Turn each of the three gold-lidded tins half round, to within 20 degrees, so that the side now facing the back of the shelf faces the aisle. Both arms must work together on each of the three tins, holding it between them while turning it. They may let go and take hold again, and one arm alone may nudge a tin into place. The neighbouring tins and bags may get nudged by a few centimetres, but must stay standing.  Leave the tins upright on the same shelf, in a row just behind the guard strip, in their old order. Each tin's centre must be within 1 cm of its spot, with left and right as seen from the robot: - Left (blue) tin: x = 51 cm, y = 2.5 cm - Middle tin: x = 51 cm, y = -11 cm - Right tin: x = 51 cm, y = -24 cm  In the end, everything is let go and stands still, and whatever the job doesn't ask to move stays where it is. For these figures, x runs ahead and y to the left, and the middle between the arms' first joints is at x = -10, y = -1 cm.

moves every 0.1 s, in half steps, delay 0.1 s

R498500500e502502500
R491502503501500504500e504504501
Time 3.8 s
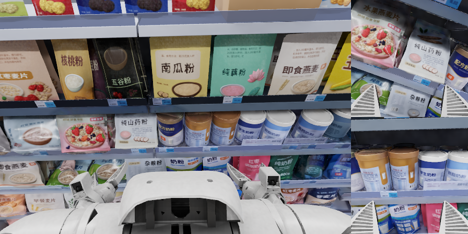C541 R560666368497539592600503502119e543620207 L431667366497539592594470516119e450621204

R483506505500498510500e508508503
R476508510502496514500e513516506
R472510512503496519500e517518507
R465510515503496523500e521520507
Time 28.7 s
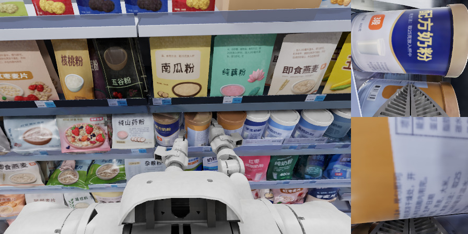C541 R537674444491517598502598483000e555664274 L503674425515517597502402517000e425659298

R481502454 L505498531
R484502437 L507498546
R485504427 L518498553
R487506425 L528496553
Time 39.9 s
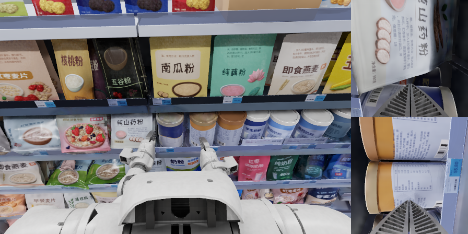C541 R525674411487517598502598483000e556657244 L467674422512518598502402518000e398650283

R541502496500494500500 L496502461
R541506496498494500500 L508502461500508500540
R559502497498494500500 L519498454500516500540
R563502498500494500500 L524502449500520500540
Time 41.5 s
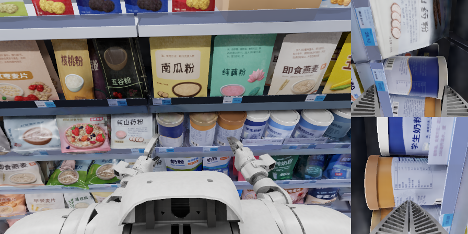C541 R556674411479517596504599484000e579652243 L474675400533518593506402517119e384636272

R509502497 L509498491
R504504499 L507498495
L505498497
L504498499
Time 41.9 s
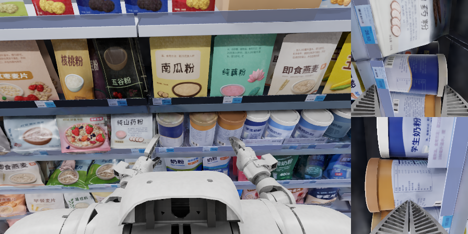C541 R557674411478517596504598483000e580652243 L475675399535518592506402517119e383634272

L504496499
L504496499
hold
hold
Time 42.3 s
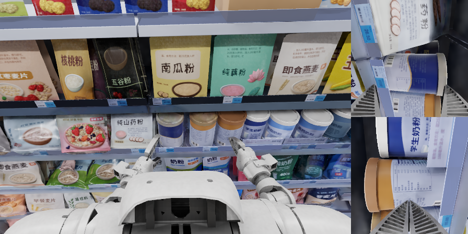C541 R557674411478518596504598483000e581651243 L475674399535518592506402517119e383634272

hold
R530500501500496500500
R560500503
R548504501500496498500
R547504499500494498500
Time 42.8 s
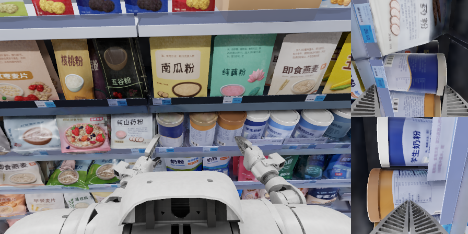C541 R565674412476517596504598483000e585650244 L475674399535518592506402517119e383634272

R562502502500494500500
R550504502
R542504517
R552502532500496500500
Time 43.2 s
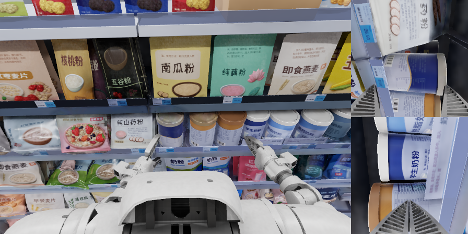C541 R575675413474518595504598483000e591648247 L475674399535518592506402517119e383634272

R538496528
R508494542
R488494561
R494492554
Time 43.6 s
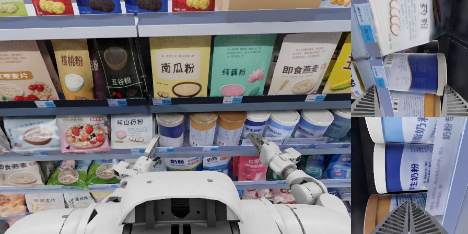C541 R580676419472518594505598483000e594649254 L475674399535518592506402517119e383634272

R497488548
R490496549
R485494532
R480492511
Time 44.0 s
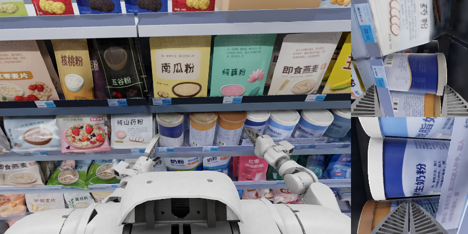C541 R578675428472518594504598483000e594651263 L475674399535518592506402517119e383634272

R472496500
R466496499
R478498499
R490500498
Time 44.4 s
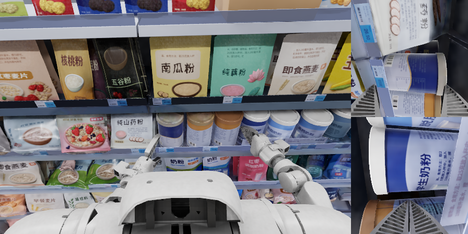C541 R574674429472517594504598483000e592652263 L475674399535518592506402517119e383634272

R506500503
R517502505
R518498517
R508496528
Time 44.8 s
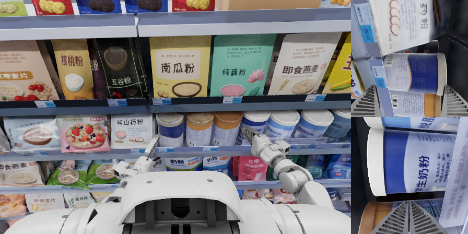C541 R575675430472518594505598483000e593653264 L475674399535518592506402517119e383634272

R490496549
R482496566
R489488557
R492488525
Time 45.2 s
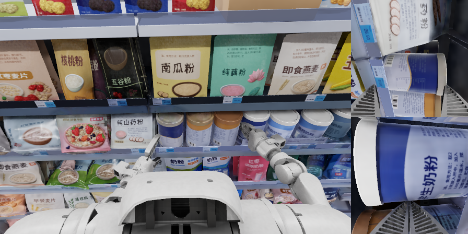C541 R573675439471518594504598483000e592654272 L475674399535518592506402517119e383634272

R488496500
R481500491
R480506487
R481506491
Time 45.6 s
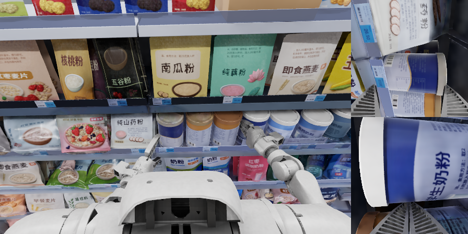C541 R572674440472517595504599484000e591655273 L475674399535518592506402517119e383634272

R488506496
R503504492
R512504486
R518502460
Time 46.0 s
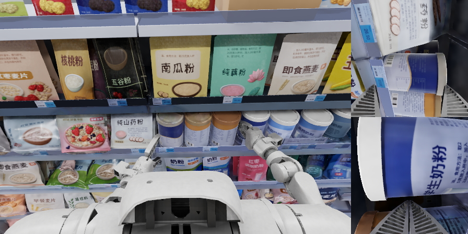C541 R571674438472517595505598483000e591655271 L475674399535518592506402517119e383634272

R518500438
R513508429
R511510427
R512508425
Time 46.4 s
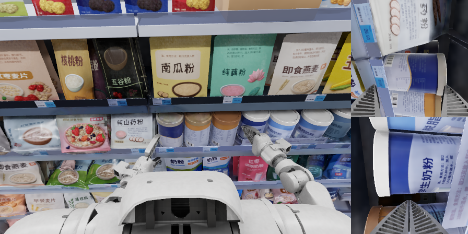C541 R576673427473517595505599484000e593652261 L475674399535518592506402517119e383634272

R511510427
R486510431498500500540
R465508436498500500540
R468506444500500500540
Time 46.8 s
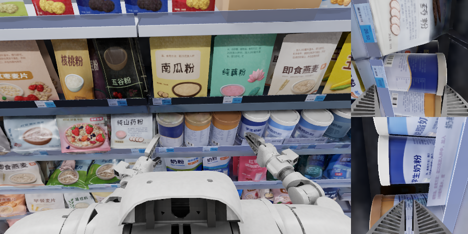C541 R575674414472517594505598483023e592648249 L475674399535518592506402517119e383634272

R474504458500502500540
R477504468500502498540
R478504474500500498540
R483502481500500500540
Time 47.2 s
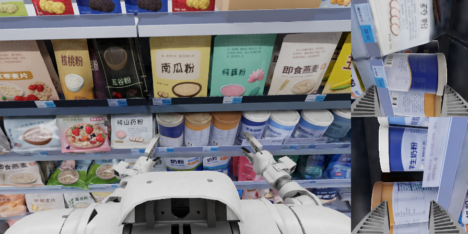C541 R570674406472517595505599484084e589646240 L475674399535518592506402517119e383634272

R484502485500500500528
R488502488500502498513
R492500489
R491500491
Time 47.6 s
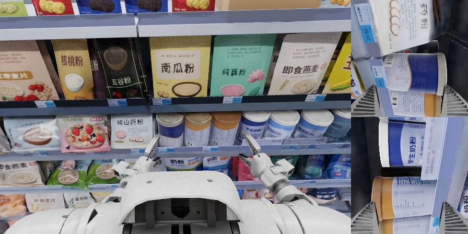C541 R567674403472517595505599484118e587645237 L475674399535518592506402517119e383634272

R493502493
R493502493
R493502493
R493502493
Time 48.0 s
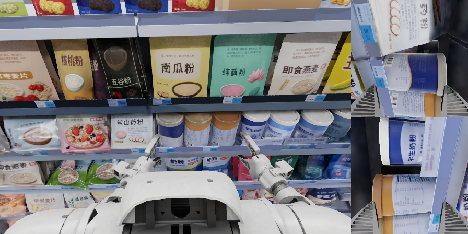C541 R565674401473517595505599483118e586645236 L475674399535518592506402517119e383634272

R497500495
hold
hold
hold
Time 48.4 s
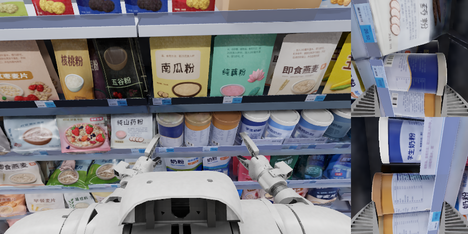C541 R565674401473517595505598483118e586644235 L475674399535518592506402517119e383634272

hold
hold
hold
hold
hold
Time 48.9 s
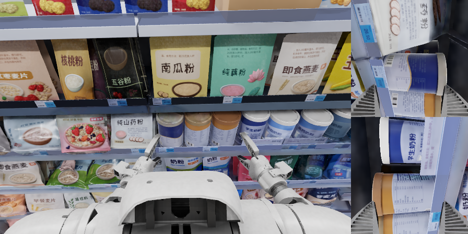C541 R565674401473517595505598484118e586644235 L475674399535518592506402517119e383634272

hold
hold
hold
hold
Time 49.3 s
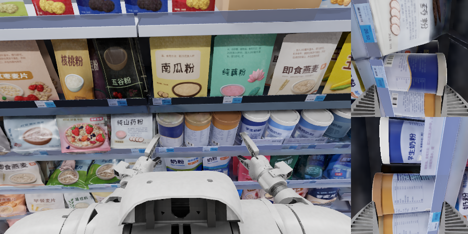C541 R565674401473517595505598484118e586644235 L475674399535518592506402517119e383634272

hold
hold
hold
hold
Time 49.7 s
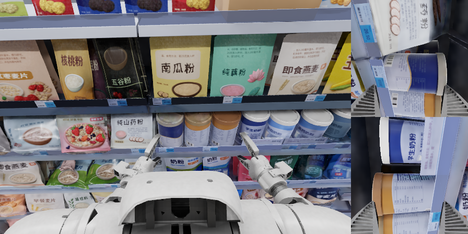C541 R565674401473517595505598484118e586644235 L475674399535518592506402517119e383634272

done
